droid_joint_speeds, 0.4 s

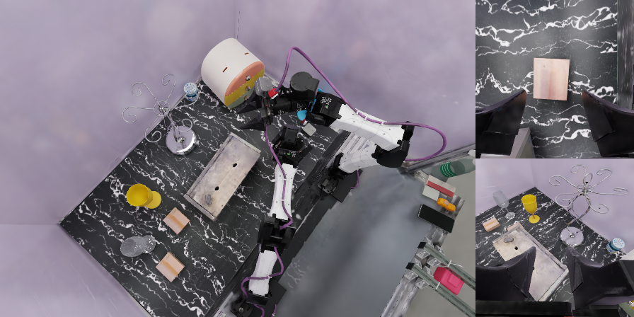R joints 15 80 83 -12 -33 -4, 391 -108 386, 67 73 -15, 74 -68 0, 49. L joints -64 141 128 -40 18 26, 229 -247 88, -3 -66 -75, -99 9 -4, 88. Camera 207 161 1056, 16 -23 -96, -79 -62 1

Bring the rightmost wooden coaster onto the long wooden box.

[0.00, 0.00, 0.00, 0.00, 0.00, 0.00, 0.45, 0.01, 0.13, 0.23, -0.11, 0.03, 0.05, 0.03]
